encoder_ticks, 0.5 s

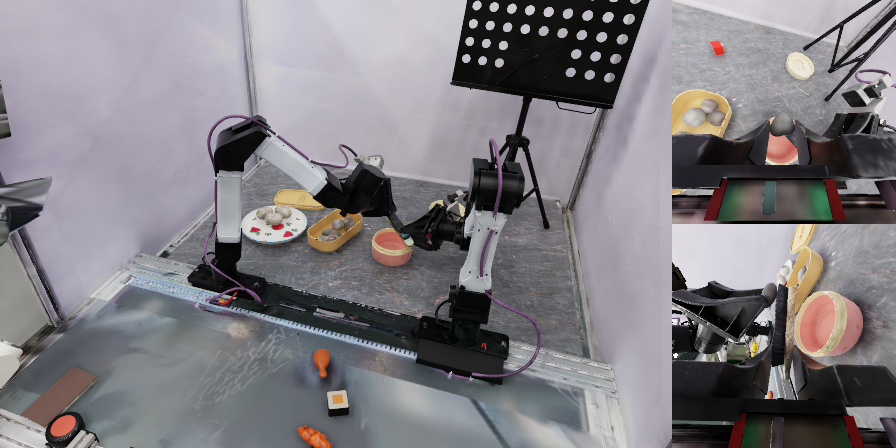R joints 4 92 20 46 -67 46, 244 -117 109, 28 95 -16, 29 -24 -93, 32. L joints -63 98 55 14 -45 -41, 293 -49 145, 91 -24 -35, -12 -94 32, 38. Camera -778 -256 817, 79 26 -56, 32 -95 0
2096,3094,2278,2568,1285,2566,32,1329,3161,2672,2207,1536,1582,38

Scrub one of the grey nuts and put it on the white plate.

2100,3091,2276,2592,1278,2573,0,1250,3161,2673,2190,1540,1592,0
